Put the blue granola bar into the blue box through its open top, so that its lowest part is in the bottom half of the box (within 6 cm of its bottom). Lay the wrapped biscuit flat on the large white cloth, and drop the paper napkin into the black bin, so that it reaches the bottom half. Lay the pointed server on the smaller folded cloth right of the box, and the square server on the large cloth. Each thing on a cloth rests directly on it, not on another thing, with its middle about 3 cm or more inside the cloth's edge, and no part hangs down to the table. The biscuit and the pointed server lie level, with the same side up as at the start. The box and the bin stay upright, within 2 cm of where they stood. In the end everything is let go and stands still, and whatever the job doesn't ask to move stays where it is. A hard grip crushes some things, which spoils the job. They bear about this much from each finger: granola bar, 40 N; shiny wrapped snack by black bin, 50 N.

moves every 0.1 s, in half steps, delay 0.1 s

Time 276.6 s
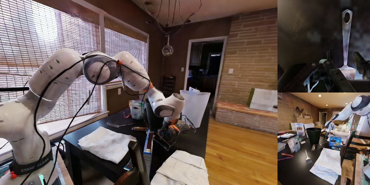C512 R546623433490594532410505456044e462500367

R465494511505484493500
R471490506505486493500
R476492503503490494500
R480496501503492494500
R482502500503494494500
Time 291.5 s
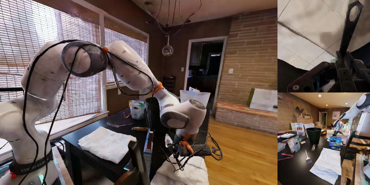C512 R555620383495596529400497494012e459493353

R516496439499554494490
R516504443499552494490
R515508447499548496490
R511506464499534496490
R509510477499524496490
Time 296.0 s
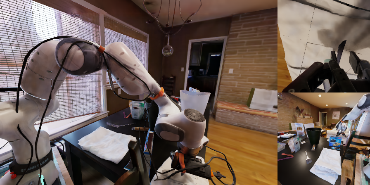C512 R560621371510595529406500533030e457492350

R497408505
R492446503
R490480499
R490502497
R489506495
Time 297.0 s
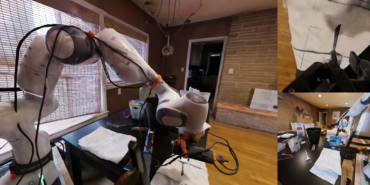C512 R559610371509595529406499533030e452486351

hold
hold
hold
hold
hold
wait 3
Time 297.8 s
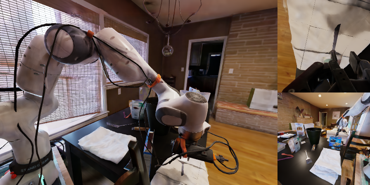C512 R559609371510595528406500533030e451485351

R500480500
R496456503
R469430510496502501538
R438412517490504501538
R401406528484504504535
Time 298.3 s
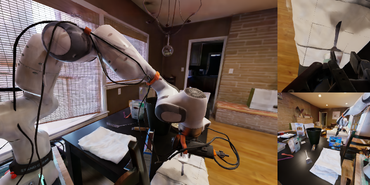C512 R559603372512596526406502534042e446481352

R375404531480504505525
R369418528482504504516
R374434521484506504506
R383448514484506504500
R416468504488504504500
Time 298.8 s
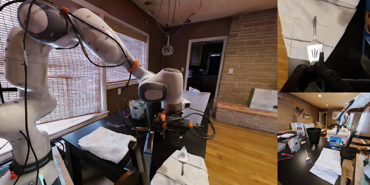C512 R539588379511598515407505536068e429469356

R420478505490504503500
R418484507491504505500
R409484511489504506500
R431486510492502503500
R425488512492502503500
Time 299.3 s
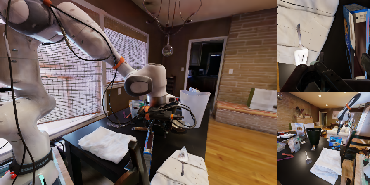C512 R524586381510599508407506537068e415465357

R419492513492502503500
R409498517490502503500
R431496515492502503500
R429504514492502503500
R429512512492502503500
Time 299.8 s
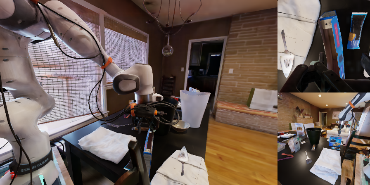C512 R510587383508600503408506538068e405462357

R419520513492502503500
R441514512
R447524509
R450536507496500501500
R446552505
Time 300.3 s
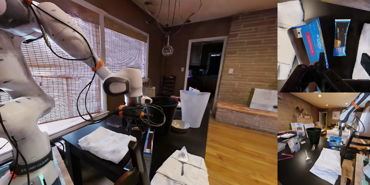C512 R497592385505600500408505539068e399462357

R462540505
R472550504498498500500
R480558501
R482574500500498502500
R490562503
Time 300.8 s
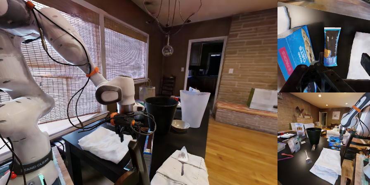C512 R488603383505600498408505538068e400462358

R499564504
R505560505
R506560503501500504500
R508556501
R512546500
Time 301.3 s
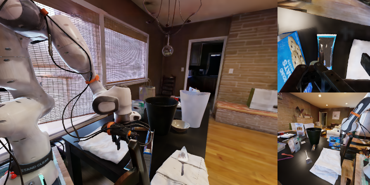C512 R484614383503600498407503537068e408463359

R520538499
R524532499
R526528498
R528526498
R530524498
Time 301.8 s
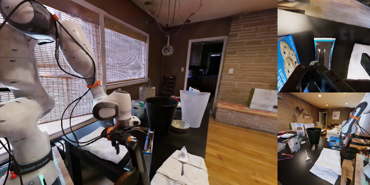C512 R483619383502600498407503537068e414464360

R532524498
R534522497
R534516499
R532512500
R532508500
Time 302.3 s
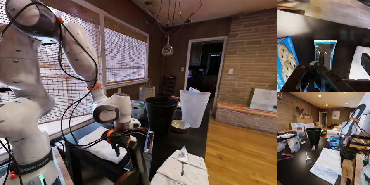C512 R484622382502600498407502537068e418465360

R530506500
R530506500
R530506500
R526506500
R516506500
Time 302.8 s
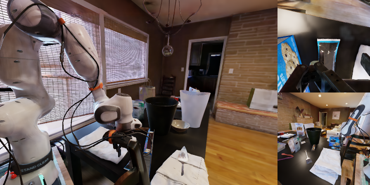C512 R487622382503600499407503537068e419466360

R506504501
hold
R496498501
R496496501
R496496501
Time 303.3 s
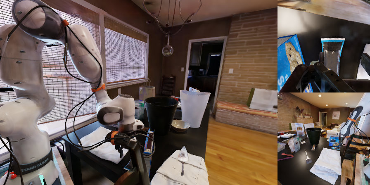C512 R488623383502600499407502537068e422467360

R496496501
R496496501
R496496501
R496496501
R496496501
R496496501
R496496501
R496496499
R496496499
R496498499
R496498499
R496500499
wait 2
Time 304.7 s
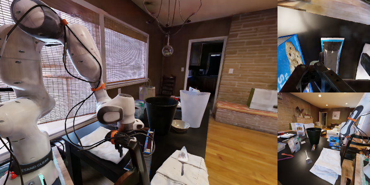C512 R487623382502600499407502537068e421466360

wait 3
R506522497
R512544496
R514546496
R518558496
R520564499
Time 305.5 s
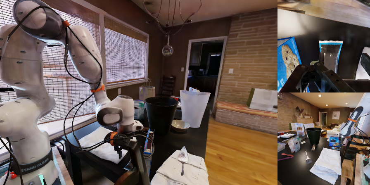C512 R486626381501600498407502537068e424468360

R522558501
R523554505
R523548507
R521542507
R521536507
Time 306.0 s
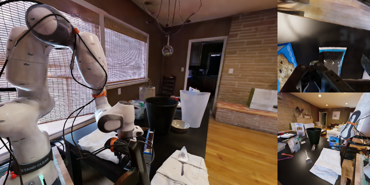C512 R487633381500600498407501537068e431471360

R519534505
R519534505
R519532505
R519532503
R519522503
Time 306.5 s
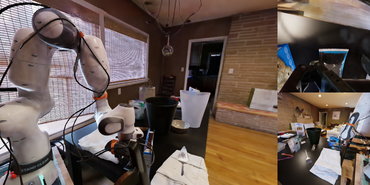C512 R487635381500600498407501537068e434472361

R519516503
R517512504502500498486
R517510504502500498486
R514512502502500498460
R510512501502500498460
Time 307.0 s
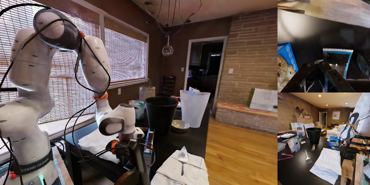C512 R488635381501600498407502537054e434472361

R508514501502500500460
R504516499500500500460
R502518500500500500466
R500520500500500500476
R496526499500500502484
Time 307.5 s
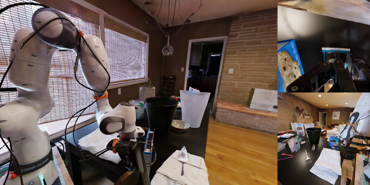C512 R490633382503600499407503537012e433472361

R495528497501500504488
R495528497501500504488
R495528497501500504488
R495528497
R495528497
R495528497
R495528497
R495528497
R495528497
R495528497
R495528497
R495528497
R495528497
R495528497
R495528497
R487524496
R481518495
R469518492
R456520488501500506490
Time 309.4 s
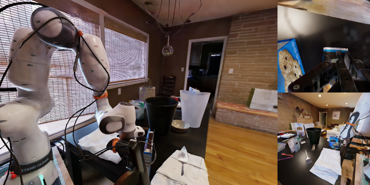C512 R489633382503600499407503537008e433472361

R450520487501500506492
R454516486
R477502493
R498490498
R508484501504502497520
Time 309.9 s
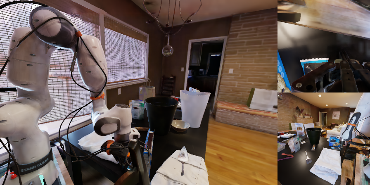C512 R481635380499600498407500537000e432471361

R508482499504502497520
R504476497504500499524
R501470494502498500513
R505464495502498500540
R510458497500498500539
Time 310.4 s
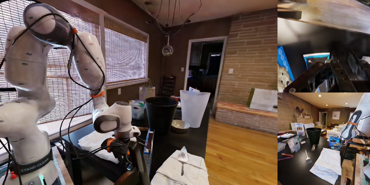C512 R483631381500600499407500538028e428469360

R514462500500498500538
R516468502500498500527
R514480500500498500518
R512490498502498502508
R510498499
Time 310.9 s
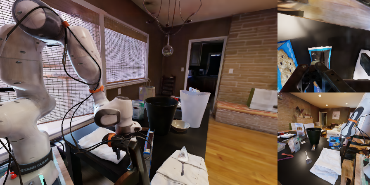C512 R484625381501600499407501538066e422467359

R508500499
R508502499
R508502501
R508502501
R508502501
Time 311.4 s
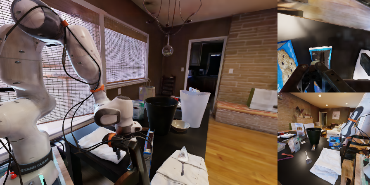C512 R485625381500600500407500537066e422467359

R504504501
R502504502
R500506502
R500506502
R500504502
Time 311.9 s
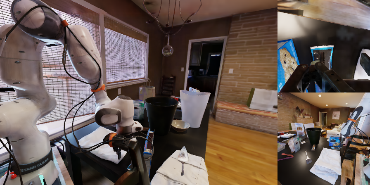C512 R485625381500600500407500537066e422467359

hold
hold
hold
hold
hold
R511500505496500488460
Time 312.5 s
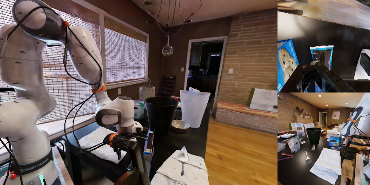C512 R485625381499600500407500537066e423467359

R522502511493498481460
R535504519489496465460
R543508530488496455460
R546510538487496449460
R546512544487496449468e538526568
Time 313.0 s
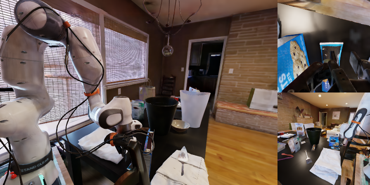C512 R491625382515599493407516533022e425468361

R546510540489496453478e534526568
R554512541489496447489e531528577
R564514540486494441500e530530583
R567518535486494441500e527530581
R573520532484494442500e523532582
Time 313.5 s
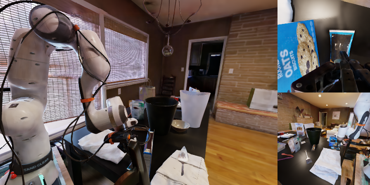C512 R496626387535593486412538529000e429471368

R569526529487496451500e528534575
R554534527495496464500
R531538520499498480500
R513536508501500492500
R504528501
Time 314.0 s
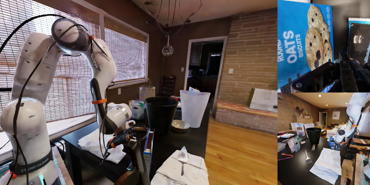C512 R505631390554582482421557524000e433475377

R500522502
R498518502
R496518501
R487514496
R479512491
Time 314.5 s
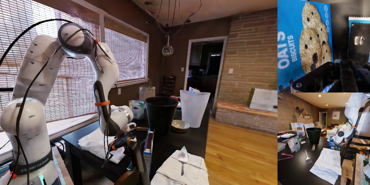C512 R506634390554582482422557525000e435477379

R465510483
R452508474
R437508464
R422506458
R419504457
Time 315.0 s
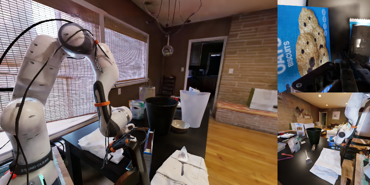C512 R503634388555581482422558524000e435477379

R422504458
R435498467
R448492475
R461478481
R470462486
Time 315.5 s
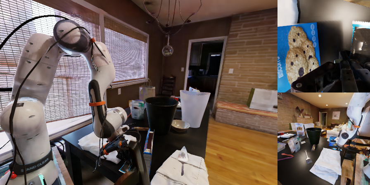C512 R496634384554582482422557524000e432475376

R476452487496498501500
R478444487492498501500
R477452483478496505540
R477460483467494509540
R475472483457492512540
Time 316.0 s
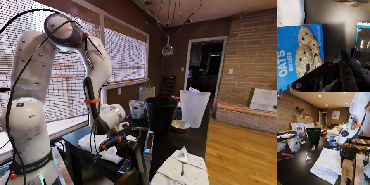C512 R496628383553581476420557519012e428472374

R474482485452490515540
R472488484455492524540
R470490484460494534534
R470494488477500541524
R473494492494504545514
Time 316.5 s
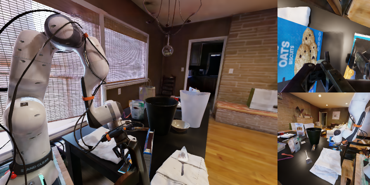C512 R492627381539581456411545504062e425471375

R475492495510508543500
R477490495520512542500
R478488499531514538500
R480484501537516535500
R484480500544514526500
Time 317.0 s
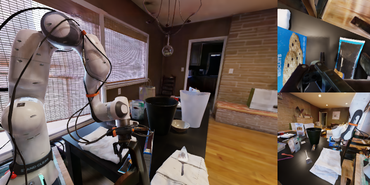C512 R488627380509592461403517517066e425470371

R486478498549514519500
R487474494552510509500
R488472489553510501500
R489476491544506494500
R489484491533504491500
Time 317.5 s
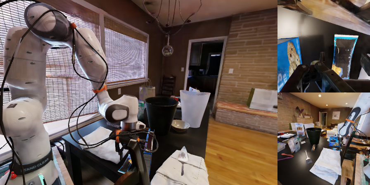C512 R488625379497600491404499529066e424468364

R487488496521502491500
R488492500511500492500
R490492501505500493500
R492490501503500494500
R494490501503500494500
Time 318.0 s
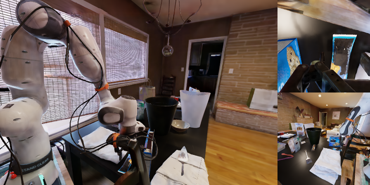C512 R487624379497600498405498530066e422467362

R494490499503500494500
R494492497
R494492497
R498496498
hold
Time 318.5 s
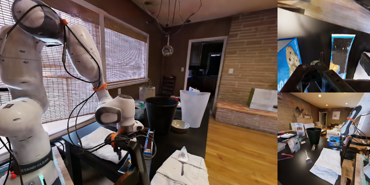C512 R486623379500600500405500530066e420466361

hold
hold
hold
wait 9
R504500501
hold
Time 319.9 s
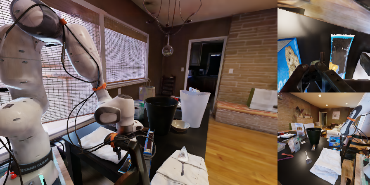C512 R486623379500600500405500530066e420466361

hold
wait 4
R496506499
R496512499500502500500
R494516497500504500500
R494520497
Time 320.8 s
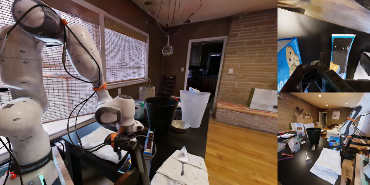C512 R486624379500600500405500530066e421466362

R492522497500506500500
R492522497
R491522495500506500500
R491520495
R494520497
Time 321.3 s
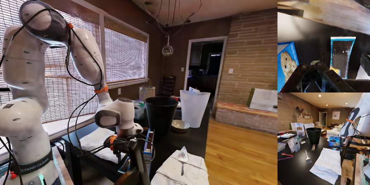C512 R486628379500600500406500533066e424468363

R494520497
R495520497
R495520497500502498500
R497520496
R498520498
